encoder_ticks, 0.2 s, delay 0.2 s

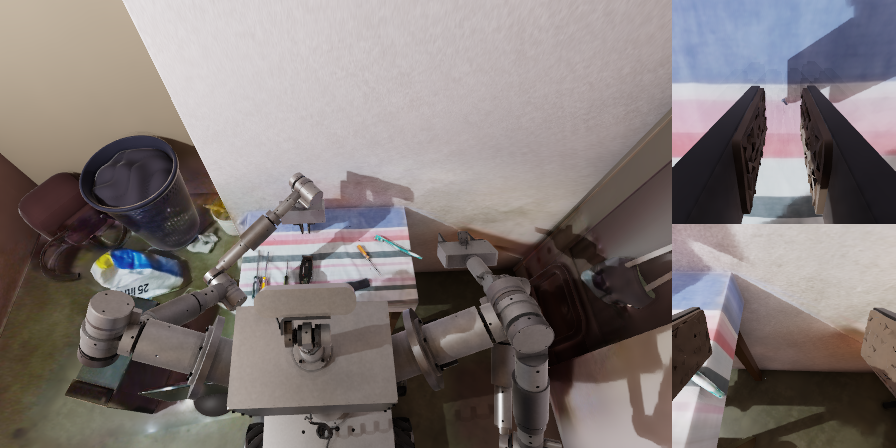R joints 61 -105 -68 -134 32 56 -11, 370 -432 149, 79 1 -62, 2 -100 0, 78. L joints 30 124 -80 -57 -10 104 -50, 485 54 31, 0 0 -100, 1 -100 0, 16. Camera -191 -49 1241, 50 -1 -87, -3 -100 -1
2737,851,1271,518,2407,2680,1924,78,2392,3456,1132,1395,1938,3235,1478,16

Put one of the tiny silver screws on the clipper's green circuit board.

2737,851,1271,518,2407,2680,1924,78,2408,3434,1184,1410,1892,3198,1461,13
